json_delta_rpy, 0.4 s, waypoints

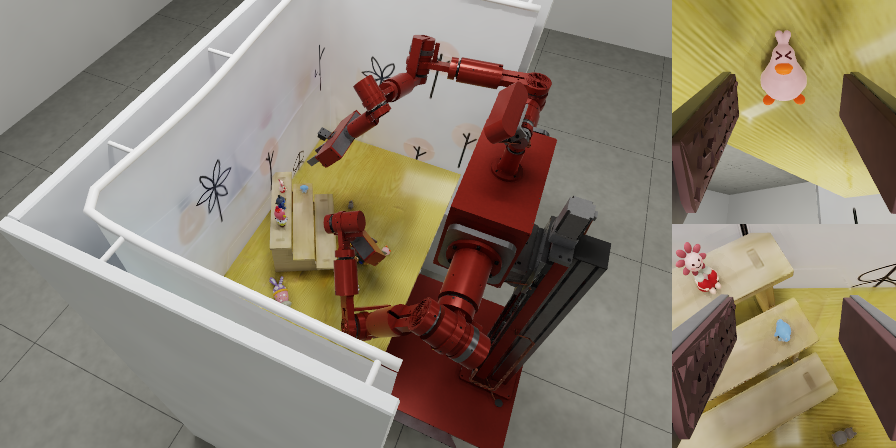R 508 -58 282, 62 -1 -79, -2 -100 -1, 43. L 265 15 52, -30 -48 -83, 83 -55 1, 44. Camera 35 825 1302, 25 -54 -80, -91 -42 0

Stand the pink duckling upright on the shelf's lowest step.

{"right": {"position": {"x": 0.0, "y": -0.2, "z": 0.1}}, "left": {"position": {"x": -14.2, "y": -16.9, "z": -34.5}, "rotation": {"roll": 3.1, "pitch": -1.5, "yaw": 1.5}}}
